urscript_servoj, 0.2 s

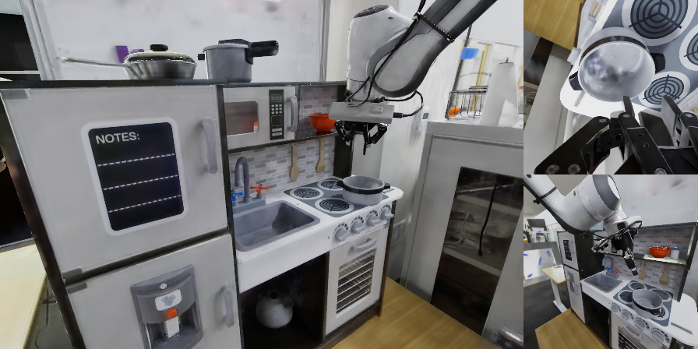R joints -68 26 48 -116 -57 144 79, 609 -287 178, 26 -33 -91, 87 48 7, 33. Camera 157 332 342, 80 -51 -30, -55 -84 -4
servoj([-1.1922, 0.4539, 0.8295, -2.0187, -0.9990, 2.5136, 1.3868])
rq_move(161)

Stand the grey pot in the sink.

servoj([-1.1348, 0.5046, 0.7527, -2.0058, -1.0137, 2.4303, 1.5337])
rq_move(151)
